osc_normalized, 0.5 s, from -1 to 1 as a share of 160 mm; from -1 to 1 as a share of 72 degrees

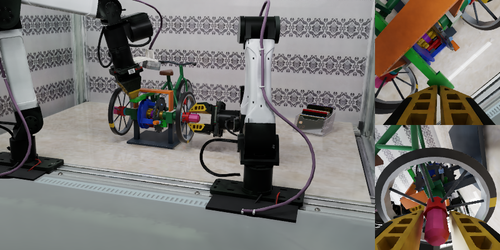R 271 -72 93, 3 100 -4, -38 -2 -93, 31. L 208 87 163, 19 -18 -97, -71 -71 0, 0. Camera -865 -412 398, 92 29 -27, 30 -95 1

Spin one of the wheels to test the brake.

[0.012, -0.003, -0.012, -0.007, 0.003, -0.005, -0.07, 0.000, -0.001, 0.002, 0.003, 0.003, 0.000, 1.00]
